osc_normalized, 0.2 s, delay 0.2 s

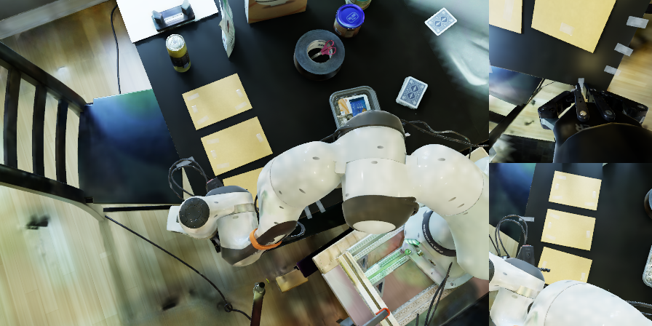R 344 509 14, 0 0 -100, -99 -11 0, 13. Camera 152 485 1383, 22 -12 -97, -54 -84 -1

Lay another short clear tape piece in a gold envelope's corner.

[0.040, -0.060, 0.090, 0.001, -0.001, -0.013, 0.94]
